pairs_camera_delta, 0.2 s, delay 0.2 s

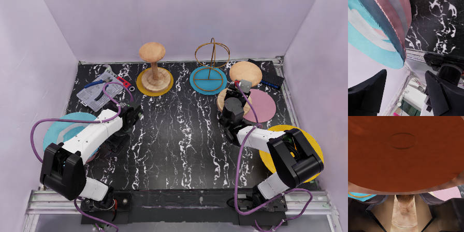R 272 -108 945, 43 -78 45, 91 37 -21, 31. L -284 126 871, -55 38 74, 74 63 23, 64. Camera 958, -2 -50 -86

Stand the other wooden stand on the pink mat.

R: position x=+71 y=-15 z=+27 rotation rx=-1.6 ry=+6.6 rz=+10.9 grip=-31 | L: position x=+0 y=+0 z=+0 rotation rx=-0.1 ry=-0.1 rz=+0.1 grip=+1
